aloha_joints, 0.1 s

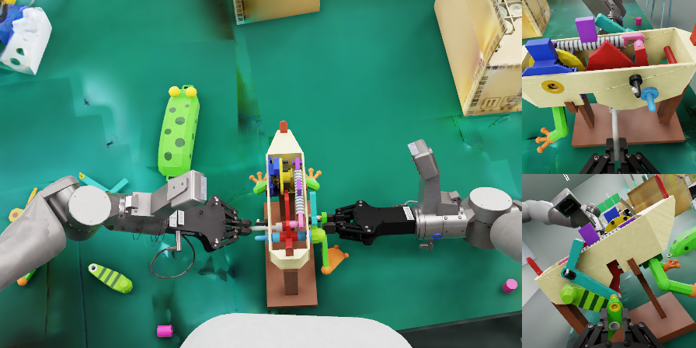R joints 57 40 -108 -55 102 -19 76, 409 -78 93, 0 100 4, 85 2 -52, 16. L joints -75 52 111 -88 -54 -14 -38, 411 59 93, 3 -87 -49, -100 1 -8, 6. Camera 7 -6 1010, 48 3 -88, -4 -100 -6
[-1.314, 0.907, 1.933, -1.533, -0.937, -0.250, -0.657, 0.09, 0.993, 0.696, -1.877, -0.958, 1.773, -0.332, 1.331, 0.23]

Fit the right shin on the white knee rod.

[-1.314, 0.907, 1.933, -1.533, -0.937, -0.250, -0.657, 0.00, 0.994, 0.692, -1.877, -0.962, 1.772, -0.335, 1.322, 0.00]
